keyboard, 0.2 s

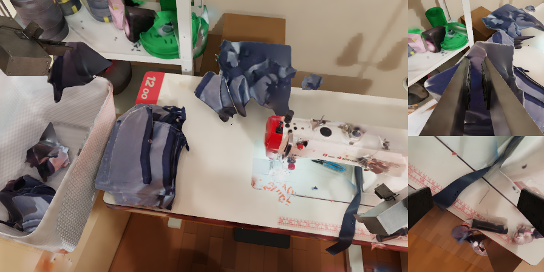R 442 819 286, 3 95 30, 86 -18 47, 94. L -332 561 591, 53 63 56, 69 5 -72, 9. Camera 930, 0 85 52, 100 0 0

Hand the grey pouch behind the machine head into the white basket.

L> a77 f55 w10 k3 q11 j3 x9
